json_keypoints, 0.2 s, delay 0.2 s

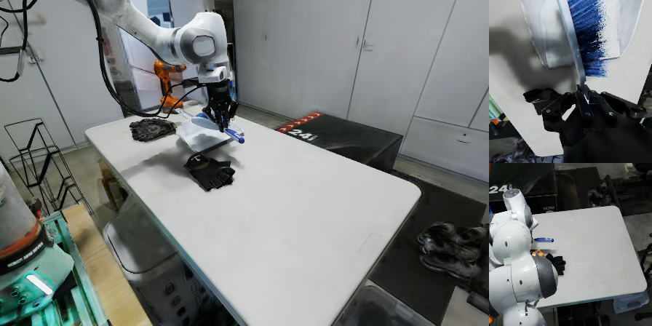R 607 22 92, -1 -8 -100, 99 -15 0, 15. Camera 143 -598 437, 56 63 -54, 73 -68 -4
{"arm": {"points": [607.9, 32.2, 211.6, 589.4, 25.0, 92.0, 624.1, 19.9, 92.1]}}

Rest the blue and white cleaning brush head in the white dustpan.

{"arm": {"points": [619.7, 38.9, 158.1, 609.4, 29.1, 38.6, 629.6, 27.0, 38.7]}}
